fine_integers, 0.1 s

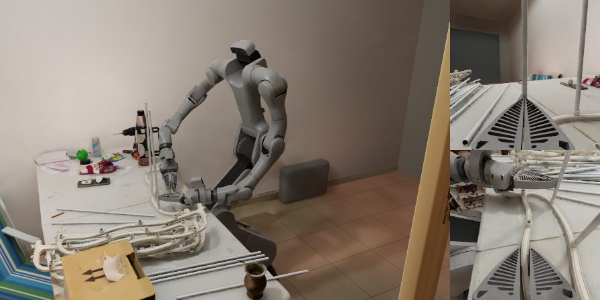R 198 -150 19, 23 66 -71, 94 -33 0, 15. L 324 -6 74, 83 -55 -4, -55 -83 0, 0. Base. Camera 1039 1577 941, -53 -78 -34, -83 56 0
19766,-14977,1891,-20829,-14847,-8633,1499,32420,-594,7395,19324,-5834,18572,0,0,0,0

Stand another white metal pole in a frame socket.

19747,-14981,1896,-20851,-14844,-8607,850,32408,-579,7406,19325,-5835,18571,0,-11,9,6
